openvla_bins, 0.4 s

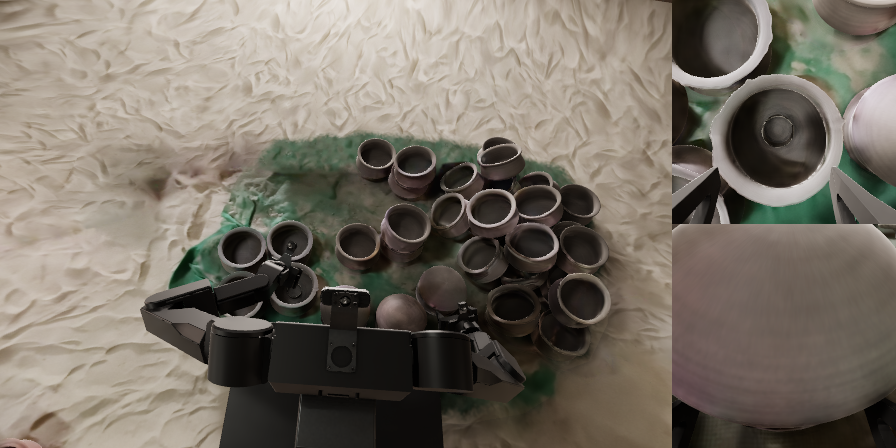R 431 327 1512, -23 -43 87, 97 -21 15, 100. L -160 162 1353, 17 9 98, 90 38 -20, 67. Camera 1498, 2 -52 -86

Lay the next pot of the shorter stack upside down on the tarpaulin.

125 120 131 128 127 126 254 128 128 128 128 128 128 173
